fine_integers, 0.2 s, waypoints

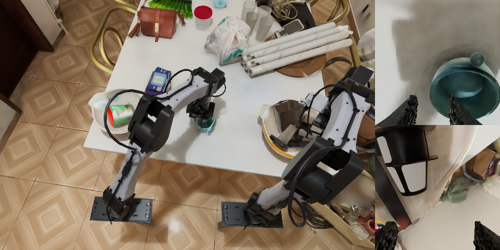R 295 -479 189, 17 -40 -90, 74 -56 39, 66. L 356 -37 52, -2 1 -100, -18 -98 -1, 30. Camera -91 6 858, 46 0 -89, 4 -100 1
29494,-47924,18859,24374,11475,-203,6610,35622,-3699,5192,-31172,2828,386,3045

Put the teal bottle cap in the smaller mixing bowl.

28769,-47401,20655,24391,11443,-392,6654,35906,-3899,3932,-31259,2832,232,3038
